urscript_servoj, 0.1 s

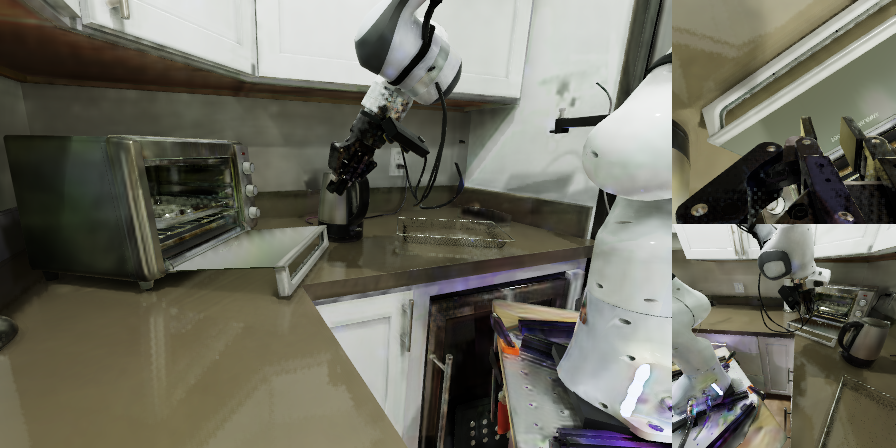R joints -39 -21 23 -151 49 153 -31, 484 -129 180, 50 8 -86, 33 91 27, 25. Camera 228 525 264, 35 -91 -23, -93 -37 1
servoj([-0.6801, -0.3686, 0.3977, -2.6417, 0.8492, 2.6641, -0.5387])
rq_move(184)

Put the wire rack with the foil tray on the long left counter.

servoj([-0.6063, -0.0852, 0.3607, -2.4081, 1.0752, 2.6333, -0.6181])
rq_move(185)
